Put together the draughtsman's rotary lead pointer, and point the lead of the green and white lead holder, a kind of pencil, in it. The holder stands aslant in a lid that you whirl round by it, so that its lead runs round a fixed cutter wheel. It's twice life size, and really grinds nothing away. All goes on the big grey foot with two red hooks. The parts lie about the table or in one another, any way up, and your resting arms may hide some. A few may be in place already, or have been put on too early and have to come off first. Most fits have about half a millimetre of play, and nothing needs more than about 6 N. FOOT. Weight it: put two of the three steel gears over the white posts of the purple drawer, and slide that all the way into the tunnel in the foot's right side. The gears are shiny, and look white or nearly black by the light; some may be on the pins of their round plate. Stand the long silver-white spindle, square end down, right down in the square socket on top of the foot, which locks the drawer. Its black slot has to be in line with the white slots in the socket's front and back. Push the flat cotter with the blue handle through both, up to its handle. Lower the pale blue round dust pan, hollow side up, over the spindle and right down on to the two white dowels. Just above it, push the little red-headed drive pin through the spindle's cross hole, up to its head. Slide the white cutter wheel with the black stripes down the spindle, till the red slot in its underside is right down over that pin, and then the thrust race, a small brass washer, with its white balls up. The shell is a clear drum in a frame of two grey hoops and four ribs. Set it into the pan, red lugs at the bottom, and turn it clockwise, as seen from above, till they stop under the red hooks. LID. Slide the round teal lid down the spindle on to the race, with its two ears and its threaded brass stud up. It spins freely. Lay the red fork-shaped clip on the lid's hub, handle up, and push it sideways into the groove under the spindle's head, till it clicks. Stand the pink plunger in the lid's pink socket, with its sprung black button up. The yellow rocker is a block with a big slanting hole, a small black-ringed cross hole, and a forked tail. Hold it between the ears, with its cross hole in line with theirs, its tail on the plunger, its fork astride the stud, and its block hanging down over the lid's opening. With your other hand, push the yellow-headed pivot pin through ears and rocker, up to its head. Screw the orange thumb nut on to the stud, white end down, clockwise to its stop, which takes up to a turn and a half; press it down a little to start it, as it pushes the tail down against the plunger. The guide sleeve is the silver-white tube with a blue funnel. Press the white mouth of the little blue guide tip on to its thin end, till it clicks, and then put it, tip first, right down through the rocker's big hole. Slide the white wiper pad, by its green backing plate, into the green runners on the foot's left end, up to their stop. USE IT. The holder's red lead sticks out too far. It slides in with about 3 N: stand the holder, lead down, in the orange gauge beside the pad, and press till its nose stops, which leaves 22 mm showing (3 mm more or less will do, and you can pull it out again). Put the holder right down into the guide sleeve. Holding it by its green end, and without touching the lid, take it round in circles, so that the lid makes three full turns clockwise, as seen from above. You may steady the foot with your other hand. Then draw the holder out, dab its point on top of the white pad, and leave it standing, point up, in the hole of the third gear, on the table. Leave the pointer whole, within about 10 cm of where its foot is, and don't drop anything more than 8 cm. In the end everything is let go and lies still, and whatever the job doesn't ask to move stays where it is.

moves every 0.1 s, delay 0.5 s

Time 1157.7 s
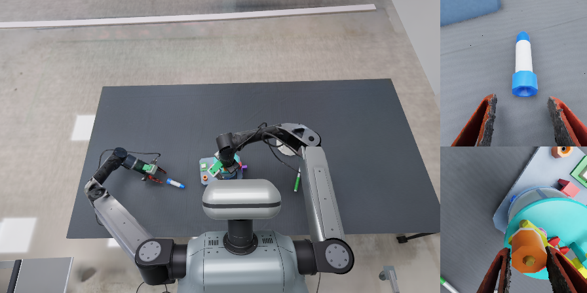C566 R503754333501600500435501576024 L424793331579555472466501406041

R502500499500511499490
R500500500500500500490
R500500500500500500490
R500500500500503500490
hold
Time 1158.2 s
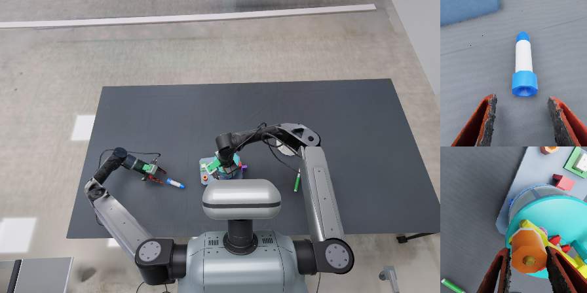C566 R501754333500600500450500587024 L424793331579555472466501406041

hold
hold
R502500500500501500514
R502500500500501500513
R501500501500500500510
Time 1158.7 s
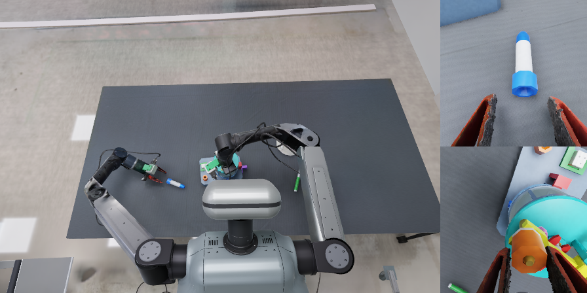C566 R501754333500600501455499589024 L424793331579555472466501406041

hold
hold
hold
R500486501
R500471501
R499455503501500500524
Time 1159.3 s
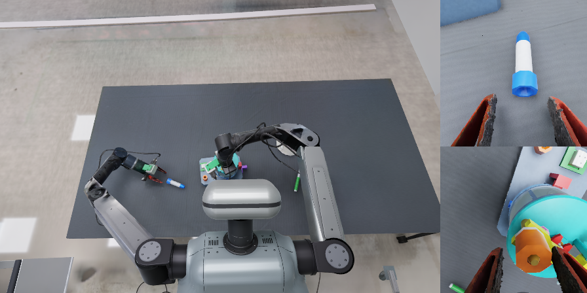C566 R501754333500600501456499590035 L424793331579555472466501406041

R499447504502500500524
R499464506503501500513
R498484505
R498498501
hold
R500503505499503503500
R503510521499513508500
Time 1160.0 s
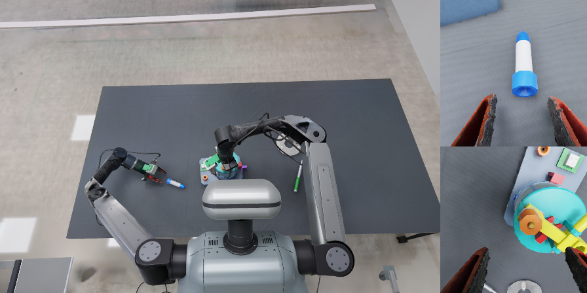C566 R501738332501600500456501590058 L424793331579555472466501406041

R513522544500527514500
R530534567500540518500
R554548581499549521500
R583561588499556520500
R614572584499559517500
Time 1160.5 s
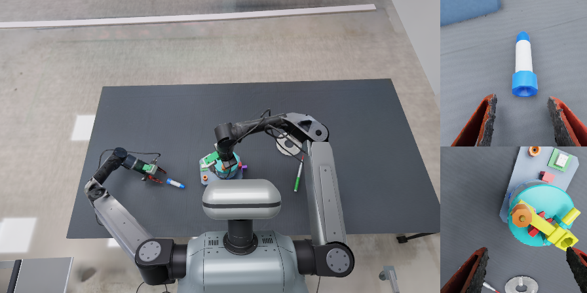C566 R501736333499600501456499590058 L424793331579555472466501406041

R584551547498536509500
R597554534500534506500
R615559534504541508500
R596548519501528503500
R608548505500527500500
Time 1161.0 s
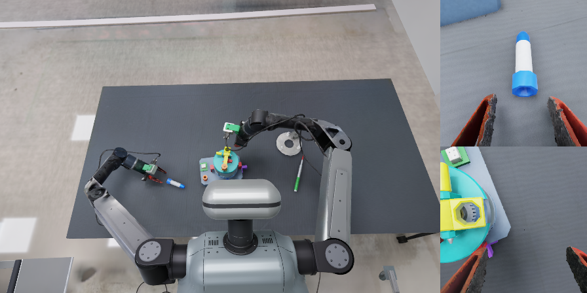C566 R518754370469593517535495594058 L424793331579555472466501406041

R603541503504528502500
R606541494503526500500
R581530488500518498500
R538514491499507498500
R509504498
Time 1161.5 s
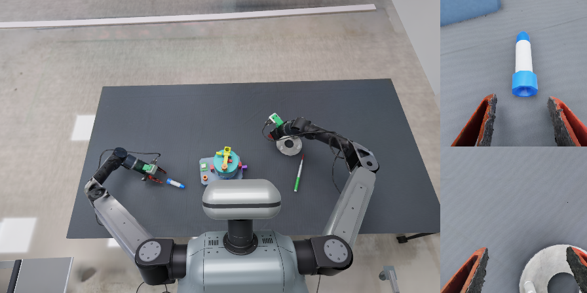C566 R564778390474589538582500557058 L424793331579555472466501406041

hold
hold
R498500500
R497500500
hold
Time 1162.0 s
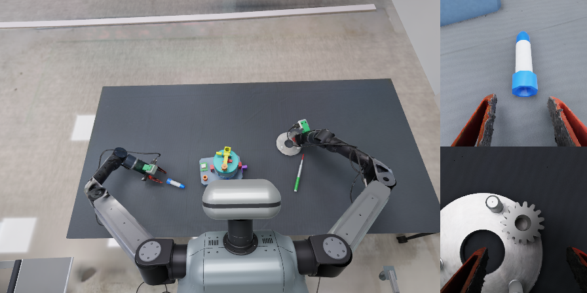C566 R597790389486587547595499530058 L424793331579555472466501406041

R497504504500493501500
R495508508500486501500
R498508507499491501500
R497509506499494501500
R496511507500493500500
R496512507500494500500
R494513506499497501500
R494513505
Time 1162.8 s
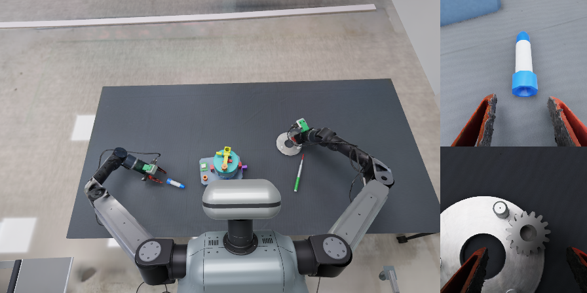C566 R596791391480587545590499543058 L424793331579555472466501406041

R494512504
R496508501
R498504499
R500501499500500500460
R501501499500500500460
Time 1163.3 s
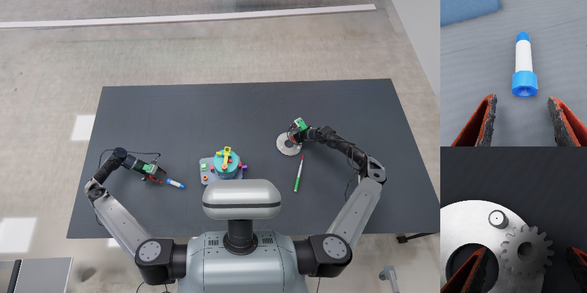C566 R595795395475587543586499551058 L424793331579555472466501406041

R501501499500500500460
R501501499500500500460
R500501499500500500460
R500501499500500500460
R501493499
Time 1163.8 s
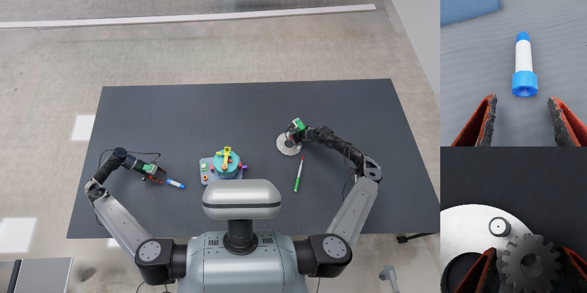C566 R594798396475587543586499551043 L424793331579555472466501406041

R501485499
R501475501
R502465505
R503471508
R503482508
R502491504
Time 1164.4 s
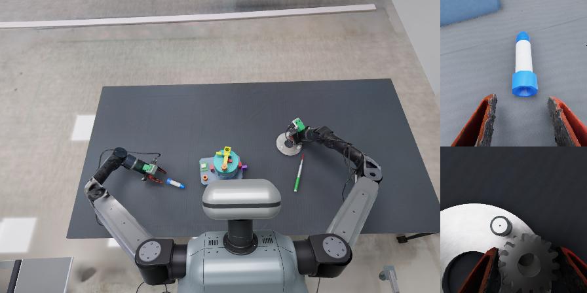C566 R593798395475587542586500552042 L424793331579555472466501406041

R501493503
R501493503
R501494504
R500497502
hold
